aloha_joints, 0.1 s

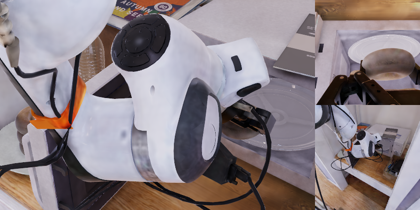R joints 3 29 -14 -124 -25 201 24, 716 -70 169, 71 -5 -70, 5 100 -2, 65. Camera 117 -334 641, 66 48 -57, 59 -81 0
[0.045, 0.515, -0.252, -2.160, -0.441, 3.508, 0.416, 0.74]

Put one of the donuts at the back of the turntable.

[-0.015, 0.663, -0.202, -2.016, -0.443, 3.537, 0.433, 0.28]
